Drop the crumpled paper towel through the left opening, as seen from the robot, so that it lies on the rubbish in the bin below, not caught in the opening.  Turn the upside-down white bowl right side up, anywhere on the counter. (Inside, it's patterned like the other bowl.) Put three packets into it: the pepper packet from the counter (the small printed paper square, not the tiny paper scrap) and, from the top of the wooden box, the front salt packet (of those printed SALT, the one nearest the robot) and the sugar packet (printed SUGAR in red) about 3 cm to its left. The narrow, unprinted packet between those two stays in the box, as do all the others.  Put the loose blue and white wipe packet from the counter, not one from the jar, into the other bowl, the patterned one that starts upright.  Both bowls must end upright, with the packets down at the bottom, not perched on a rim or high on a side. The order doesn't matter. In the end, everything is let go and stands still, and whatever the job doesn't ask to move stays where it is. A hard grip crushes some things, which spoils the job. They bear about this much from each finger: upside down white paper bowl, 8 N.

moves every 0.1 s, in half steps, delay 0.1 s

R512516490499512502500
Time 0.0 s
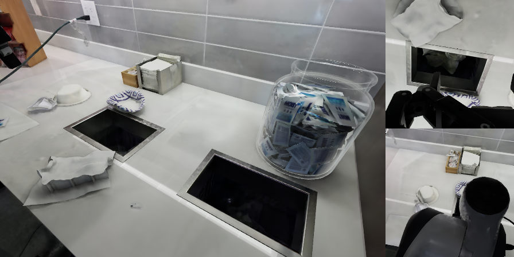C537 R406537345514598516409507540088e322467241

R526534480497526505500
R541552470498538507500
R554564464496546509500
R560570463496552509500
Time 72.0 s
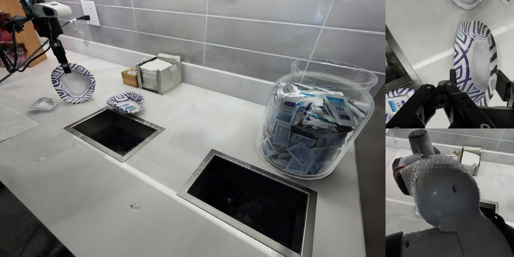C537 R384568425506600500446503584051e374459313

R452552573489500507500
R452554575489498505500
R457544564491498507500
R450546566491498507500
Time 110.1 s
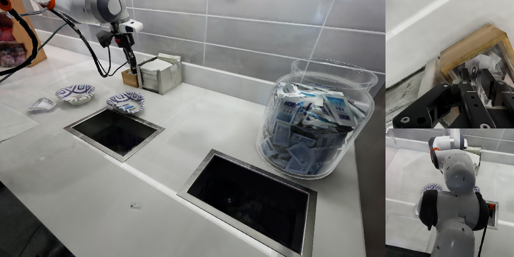C537 R434583468510599509454496589022e388501349

R500510492
R500510492
R501500496
R501492498500500500500
R501492498
R501492498
R501492498
R501492496
R501492496
R501492496
R501492496
R499494498
R499494498
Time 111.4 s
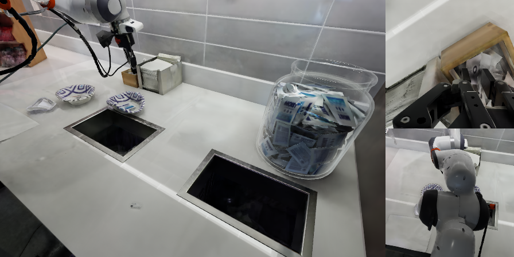C537 R434583468510599509454496589022e388501349

R498494499
R498494501
R498494501
R498496501
hold
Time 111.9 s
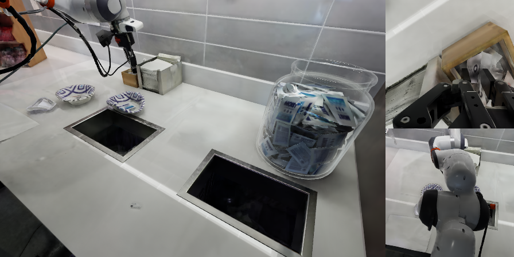C537 R434582467510599509454496589022e388500348

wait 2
R497504497
R496508493497500503500
R498512492
R498514494
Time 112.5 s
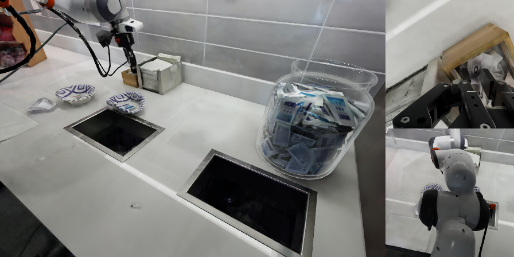C537 R434583467510599509454496589022e388500348

R499512496
R501510496
R501510498
R501510498
R501510498
R501510498
R501510498
R501510498
R501510498
R501510498
R502510499
R502510499
R502508499
R502508499
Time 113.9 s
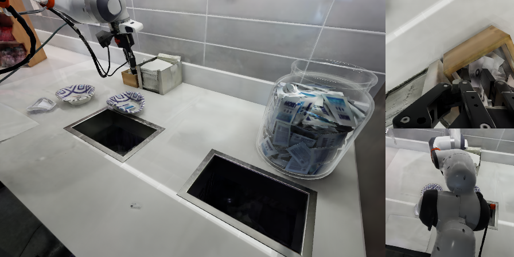C537 R434583466509599508454497589021e388500348

R502508499
R502508499
R502508499
R502508499
R502508499500500500478
R502508499500500500478
R501508502500498500481
R498508507502498499489
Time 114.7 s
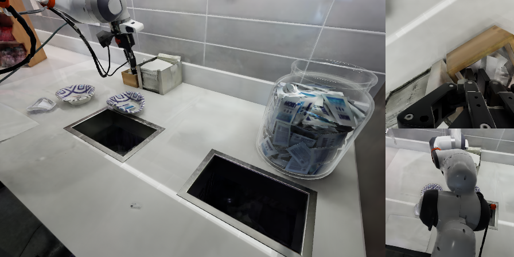C537 R434583465509599507455497589011e389500348

R496508509502498499489
R496508509502498499489
R496508509
R496508509
R496508509
R496508509
R496508509
R496508509
R496508509
R496508509
R496508509
R496508509
R496508509
R496508509
R496508509
R496508509
R496508509
R496508509
R496508509
R497498511504498499490
R498486515506498498490
R494464508
R488442503
R465442485502496499490
R440446465501496502490
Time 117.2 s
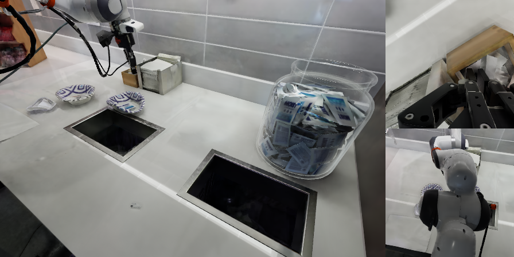C537 R434582465509599508455497589010e389499348

R423454447
R415462434498496501490
R416468428500498500490
R415474426500500500490
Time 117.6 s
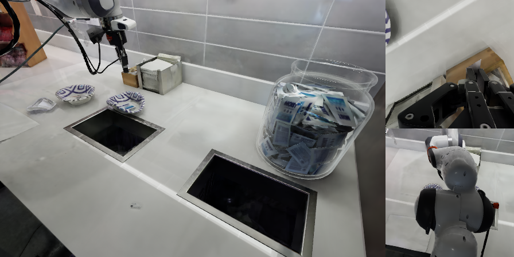C537 R425580460505600505453498588010e387491344

R417478423
R417480423502502499490
R417482423
R419482423503500497490
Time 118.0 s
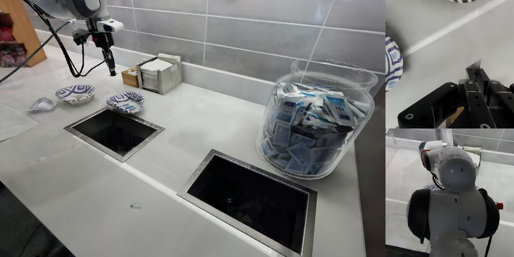C537 R413581451503600502452499588010e383480338

R419482423503500497490
R419480425504500499490
R420480427
R422480428504502499490
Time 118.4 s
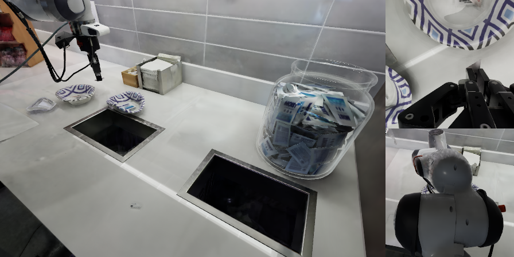C537 R401583442501600500450500587010e379473332

R424482428
R427492431505502496490
R435500439505502496490
R446502448505502496490
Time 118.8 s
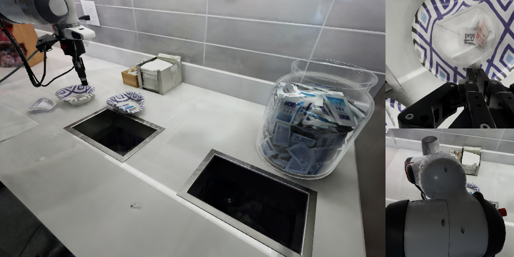C537 R390585432499600498450501586010e375467327

R466510466507502496490
R481514483507502496490
R490514492509504495490
R494508500509504495490
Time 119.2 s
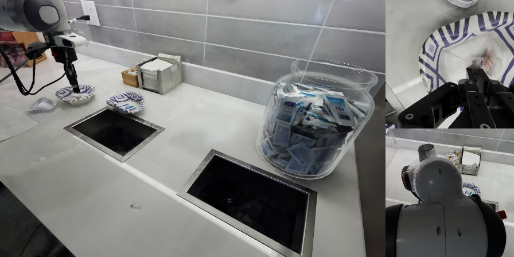C537 R384590426498600496449502586010e373465325

R498506507509504495490
R501504510509502495490
R503506512507502494490
R504508513507502494490
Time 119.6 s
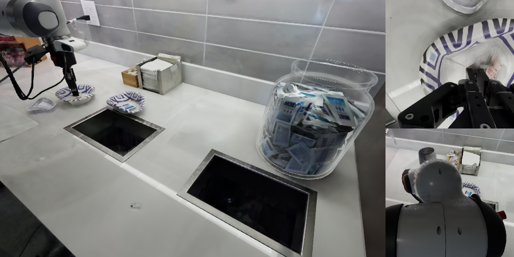C537 R383593425497600497450502586010e373465325

R504510515507502494490
R505510517509502493490
R503504518509500493490
R503498518508500492490
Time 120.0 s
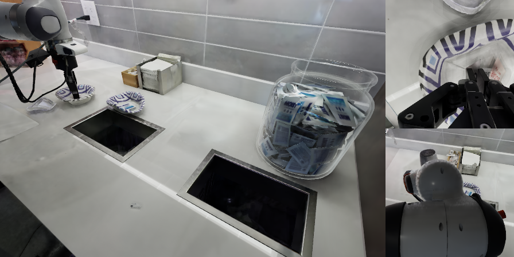C537 R383595424496600496450501587010e374466326

R505492517508500492514
R505488517508500492514
R507488517508500492514
R507488517508500492506
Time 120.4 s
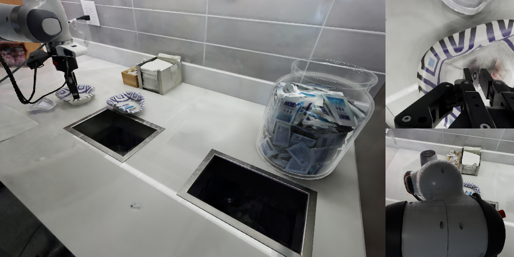C537 R383596424496600497450501587021e374466327

R506488513506500492500
R504490507505500495500
R502490501
R503492497
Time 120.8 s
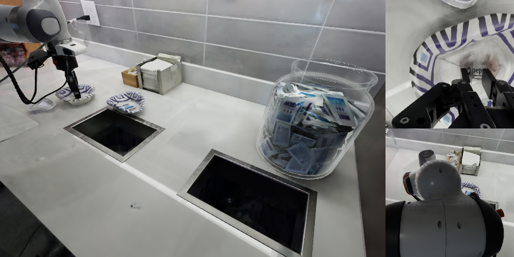C537 R383596427499600500450500587024e374466327

R502492493
R500496494
R500498494
R499500496
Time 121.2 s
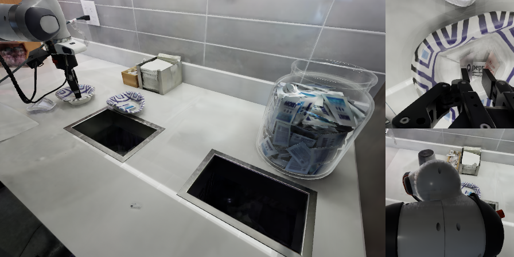C537 R384595427500600500450500587024e373466327

hold
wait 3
R501478502
R501452502
R500416506500500500536
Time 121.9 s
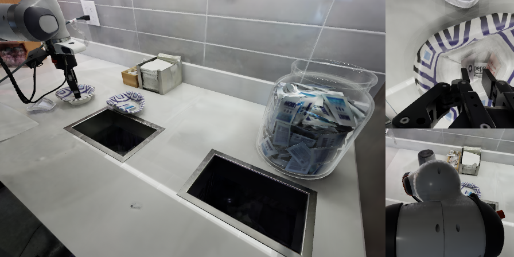C537 R384594426500600500450500587024e372465326

R496386509498500501536
R492370525497500503534
R488368541495498505524
R488390545496498507515
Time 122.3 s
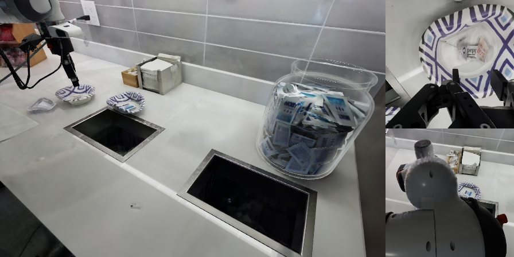C537 R386579429503600502451500587050e369461321

R486416545496496509505
R486454533494496510500
R485482521495496512500
R485498513495496512500
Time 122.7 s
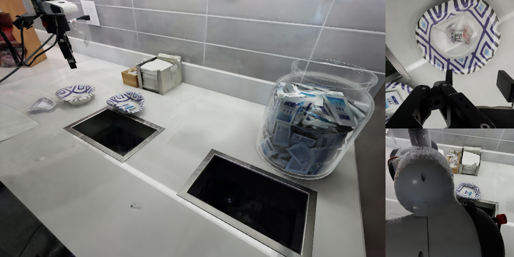C537 R386566434505600502452500588060e367460320

R484506511495496512500
R486508508495496512500
R486508510495496512500
R489506511496496509500
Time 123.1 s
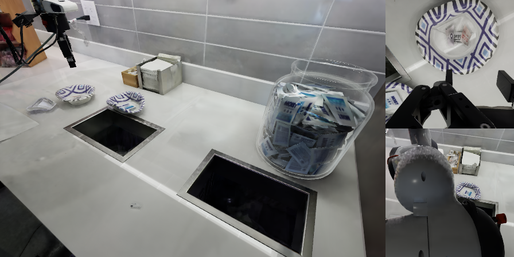C537 R385565434503600501452500588060e367460320

R492504510498498507500
R496502507
hold
hold
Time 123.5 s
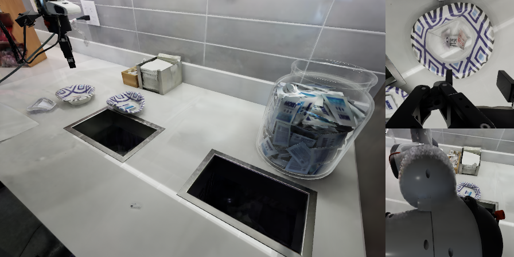C537 R384566436499600500450500587060e369462322

R501498496
R501498496
R503498495
R503498495
R503498495
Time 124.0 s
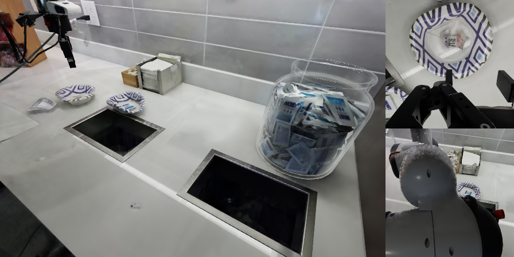C537 R384566436499600500450500587060e369462323

R501498496
R498498494
R498498494
R498498494
R500498494
R500498494
R501498496
R501498496
hold
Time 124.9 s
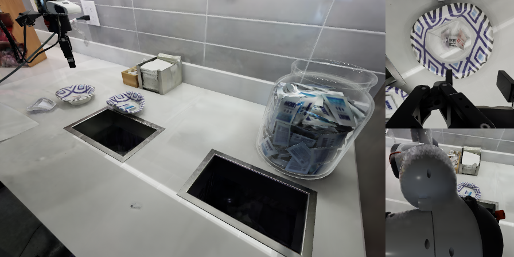C537 R384566436499600500450500587060e369462322

hold
hold
hold
hold
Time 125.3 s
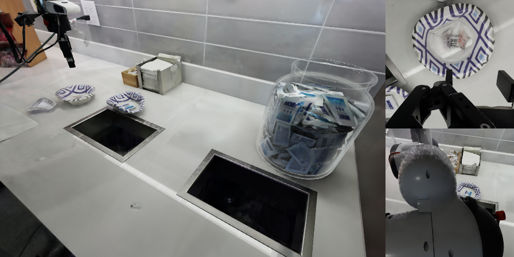C537 R384566435499600500450500587060e368462322

done
